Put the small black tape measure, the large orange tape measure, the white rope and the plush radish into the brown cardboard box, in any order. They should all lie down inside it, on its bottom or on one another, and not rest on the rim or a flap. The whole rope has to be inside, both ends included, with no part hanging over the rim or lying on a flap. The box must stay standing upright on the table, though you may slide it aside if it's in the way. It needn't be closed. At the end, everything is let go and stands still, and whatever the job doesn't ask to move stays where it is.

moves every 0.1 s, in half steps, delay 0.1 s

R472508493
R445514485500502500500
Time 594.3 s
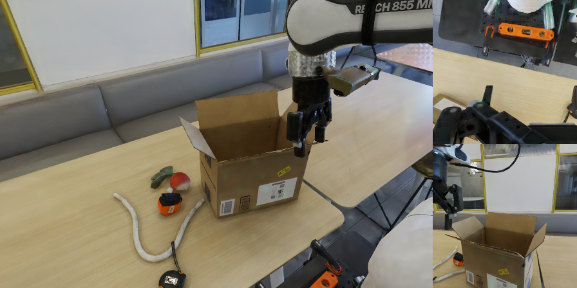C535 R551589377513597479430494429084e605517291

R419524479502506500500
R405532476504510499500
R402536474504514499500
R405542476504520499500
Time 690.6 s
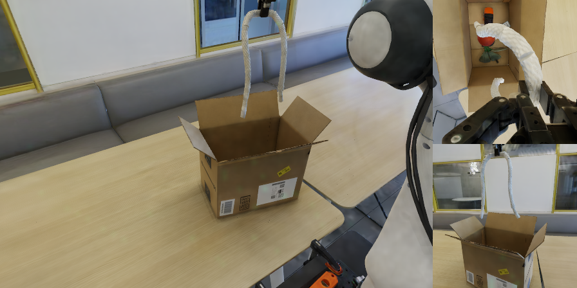C535 R529532457496599510472489595015e569517352

R506578497490500490490
R508586497490498488490
R512596498491498483490
R513576502496498487490
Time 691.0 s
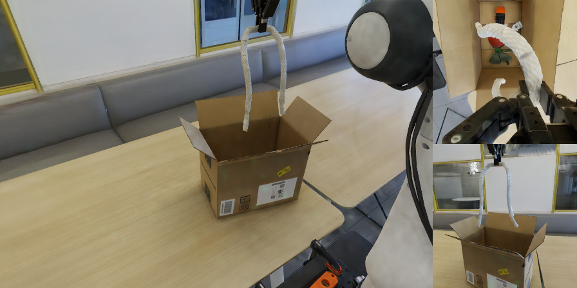C535 R528542455500600502471498596015e568518352

R514580500495498485490
R515584495493498485490
R519594493491496483490
R515576495494496487490
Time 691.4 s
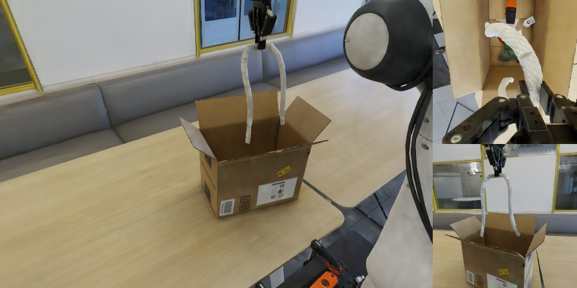C535 R529552455505600497471504595015e568518352

R519578493493494485490
R520582488493494485490
R524592486491492483490
R520574488496492487490
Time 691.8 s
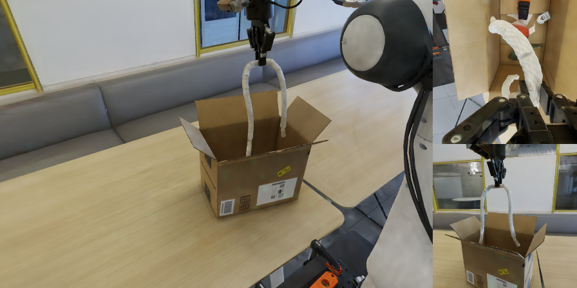C535 R531566453511599489470514594015e567518352

R522576486493490485490
R525580481493490485490
R528590477491488485490
R526572483494490487490
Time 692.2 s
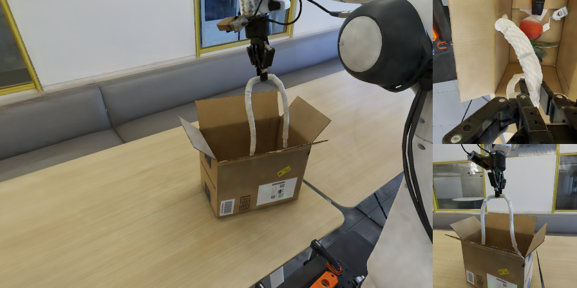C535 R533577451517597483468522592015e566519353

R525576481496490489490
R525580481496488489490
R528590477494488489490
R523572480496490490490
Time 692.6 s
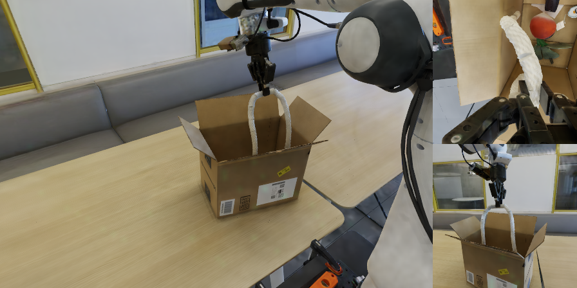C535 R536588448522595478467529590015e566519353

R522578484499490492490
R520582488501490492490
R522592488499490492490
R520576488501490494490
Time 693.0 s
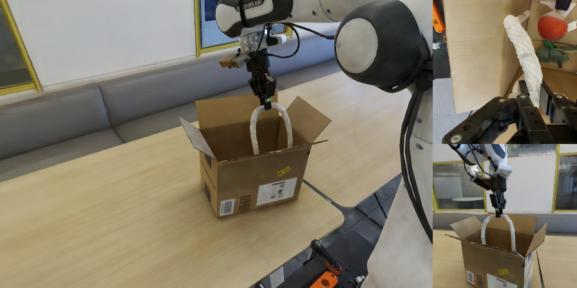C535 R538599446524594474466533588015e565519354

R521580492501492494490
R524582496503492495490
R526592498503492495490
R526574498503494495490
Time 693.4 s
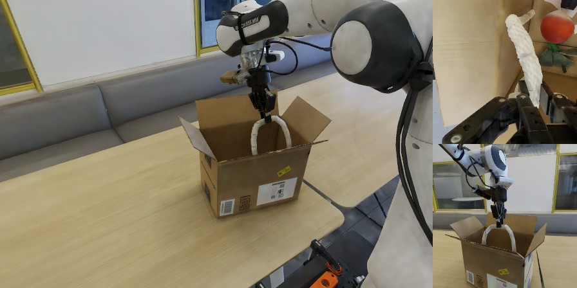C535 R539609445526593473465535587015e565520355

R530578499503494495490
R533580502504494497490
R535590504504494497490
R531572501504494497490
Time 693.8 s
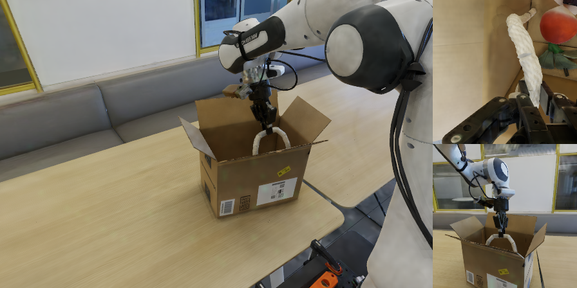C535 R542622446527593473465535587015e564522357

R533576500504492497490
R533580502504492497490
R537590502504492497490
R532574498504494497490
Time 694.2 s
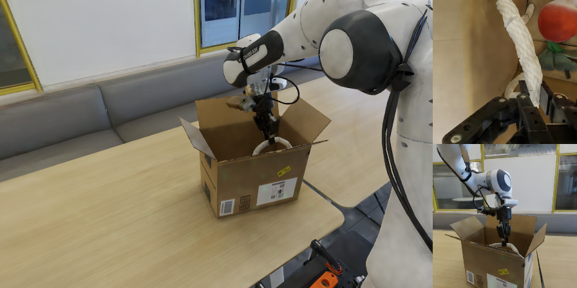C535 R546633447527593473465535587015e563524360

R534578498504494497490
R533580500504492497490
R536590500502492500490
R532574497502492498490
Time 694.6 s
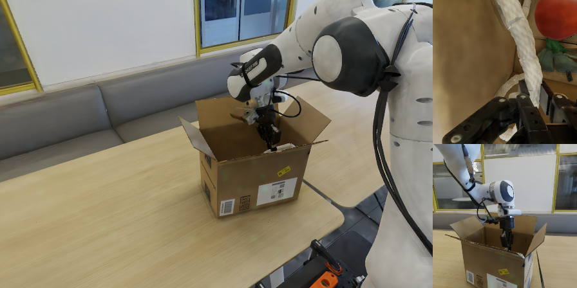C535 R549644449527593474465534587015e562526364

R532580495502494498490
R530584495502494498490
R528590495502494500490
R523576492500494500490
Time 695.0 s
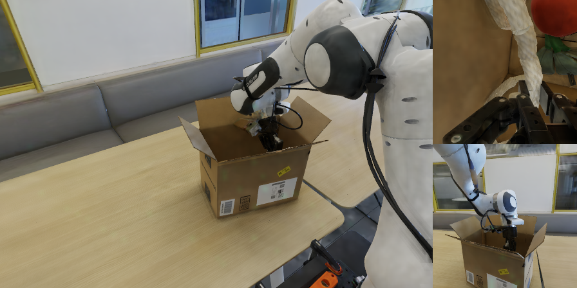C535 R553655450527593475465534587015e561530368

R519570491500494500490
R514560489500494500490
R508554490500494502490
R506548489500494502490
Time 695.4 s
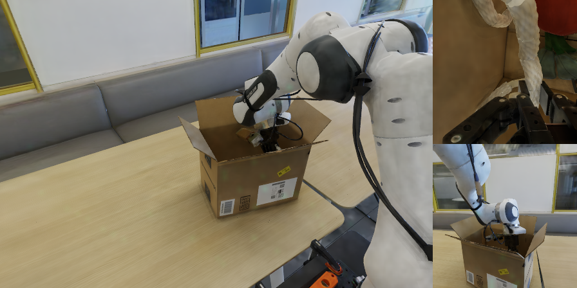C535 R555665451528592474465535587015e559534372

R506540489
R504534487
R502530487
R500528488
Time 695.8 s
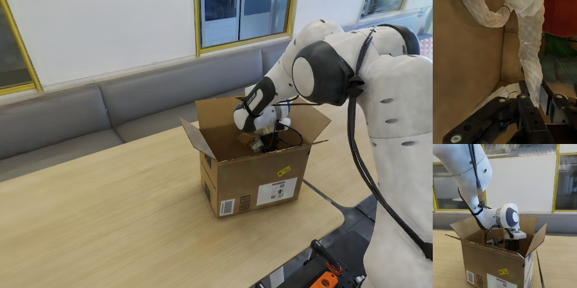C535 R556670451529592475465535587015e558536374

R498528488
R498528488
R498524488
R498520488
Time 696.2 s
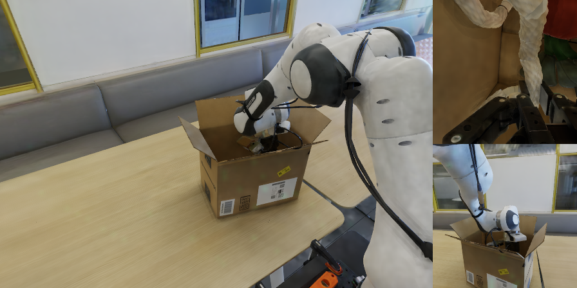C535 R557673451529592475465535587015e558537375

R496514489
R496510489
R496508489
R496508489
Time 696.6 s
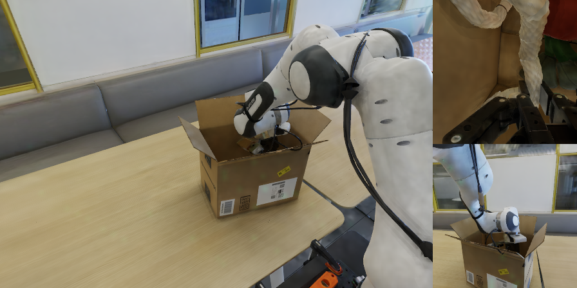C535 R557674451529592475465535587015e558538375

R496508487
R496506487
R498500490
R499496494
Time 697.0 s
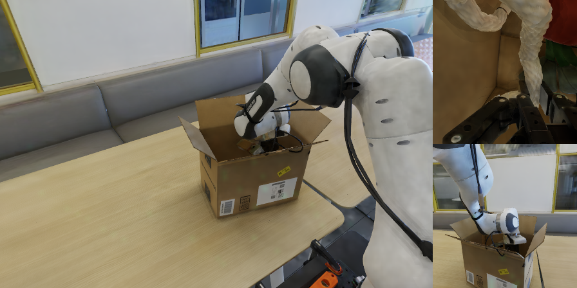C535 R557675450529593475463535586015e558538375

R499492496
R500492498
R502492498
R502494498
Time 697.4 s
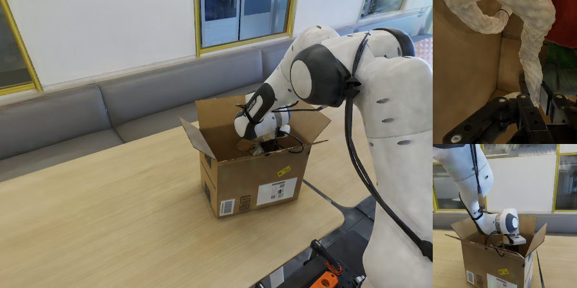C535 R556675449528593475463534586015e558538375

R502496498
hold
hold
hold
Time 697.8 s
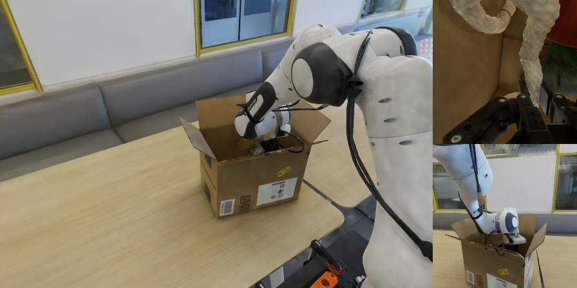C535 R556675449528593475463534586015e558537375

hold
R502500502500500498540
R502500502500500498540
R502500502500500498540
R502500502500500498532
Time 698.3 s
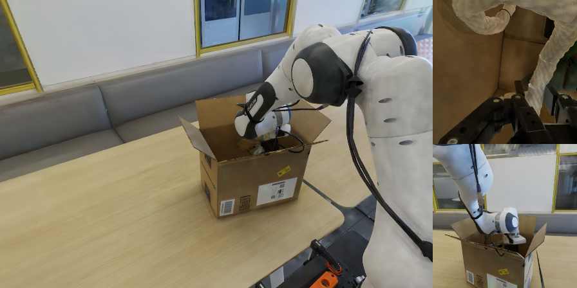C535 R556675449528593475463534586028e559537375

R502500502500500500523
R500500502500500500516
R500500502500500500507
hold
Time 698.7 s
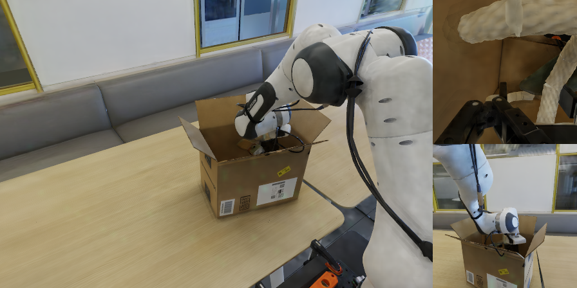C535 R556675449528593475463534586056e559537375

hold
hold
hold
hold
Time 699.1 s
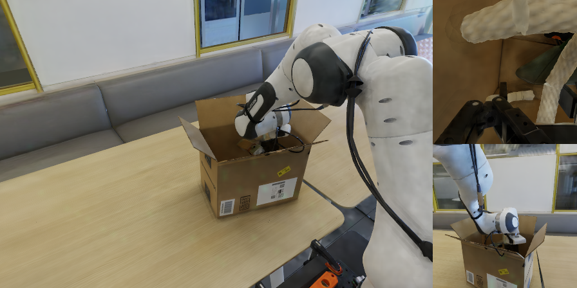C535 R556675449528593475463534586056e559537375

hold
hold
R500470502
R500438502502500502500
R496394503505504505500
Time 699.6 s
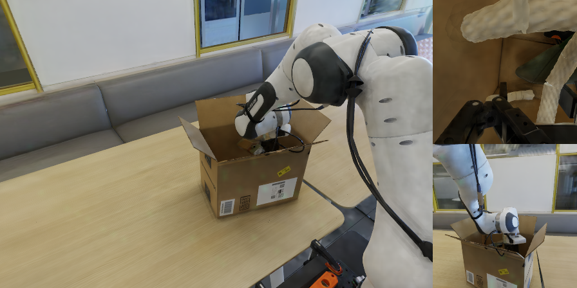C535 R556674449528593476463534586056e559536374

R492358499506508511500
R487338496509512519500
R480334491512514524500
R471340487513516530500
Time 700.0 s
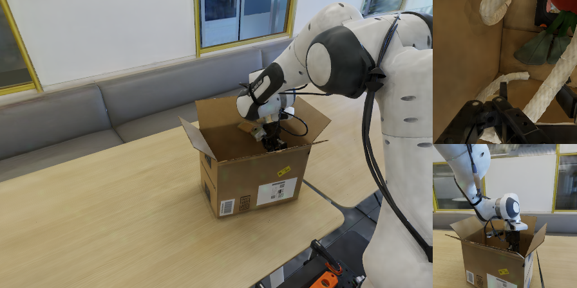C535 R555655453523595480464528589056e563529367

R463348484512516532500
R455352485510516535500
R451356488510516535500
R450358490510512537500
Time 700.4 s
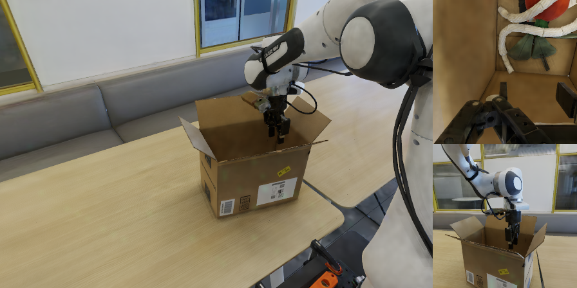C535 R551631455509599487468515593056e570519355

R448358493510508537500
R449356497508506533500
R447356499507504531500
R452364502504502524500
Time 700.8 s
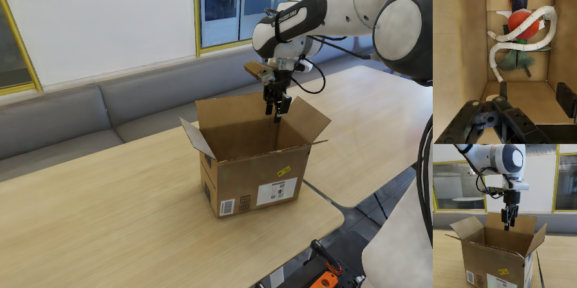C535 R545612455495600493470505595056e575514346

R456376504501500518500
R464418504498500513500
R470458503495500509500
R476488502495500507500
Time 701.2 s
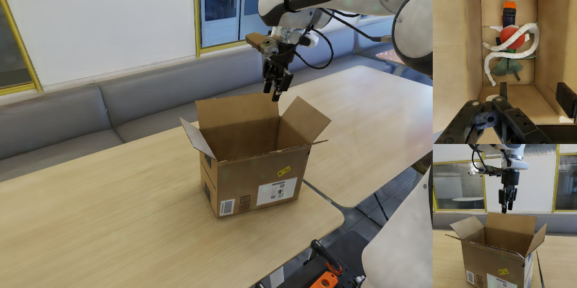C535 R541591455487599497470499596056e578512341

R480502501495502507500
R480504503495502507500
R480504503495502507500
R485504505497502505500
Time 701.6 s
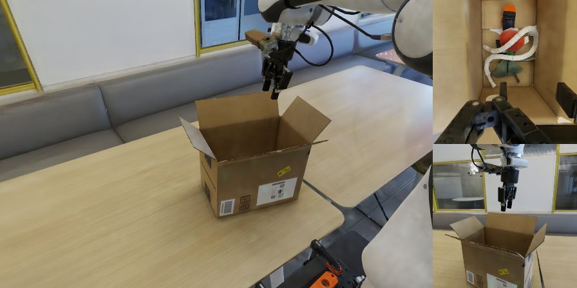C535 R540591455486599497471499596056e578512341

R491502506
R495500505
hold
hold
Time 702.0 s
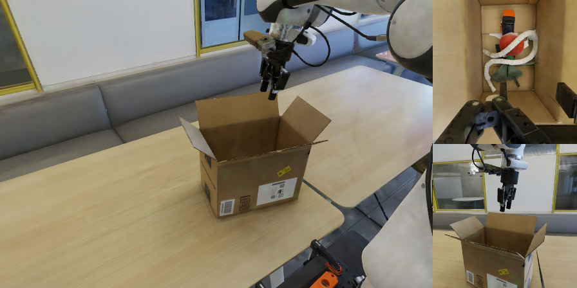C535 R538591456484599496471500596056e577513342

hold
hold
hold
hold
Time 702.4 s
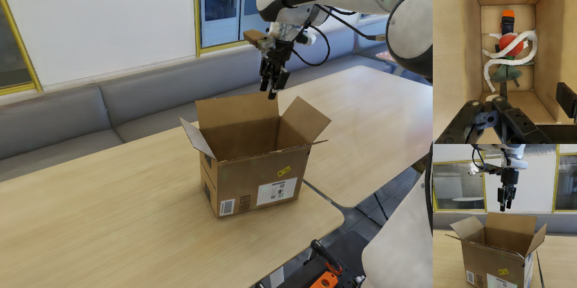C535 R538591456484599496471500596056e577513342

hold
hold
hold
hold
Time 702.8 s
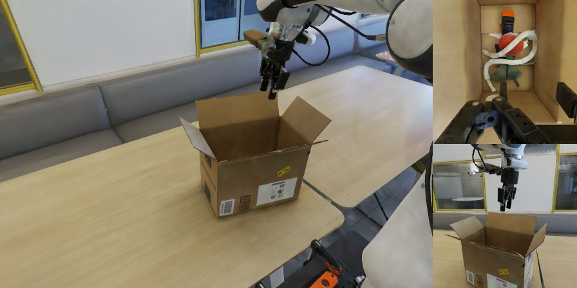C535 R538591456484599496471500596056e577513342

hold
hold
hold
hold
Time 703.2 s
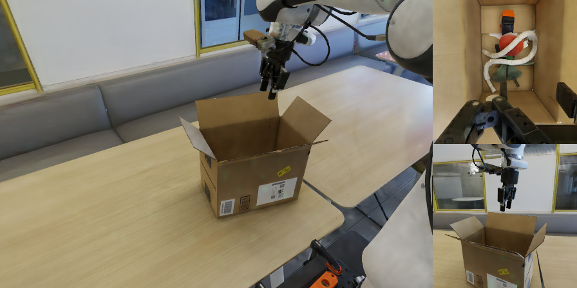C535 R538591456484599496471500596056e577513342

hold
hold
hold
hold
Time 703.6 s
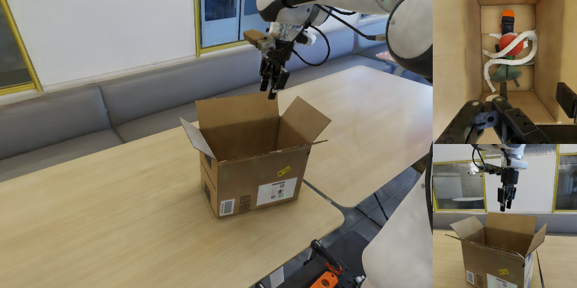C535 R538591456484599496471500596056e577513342

done
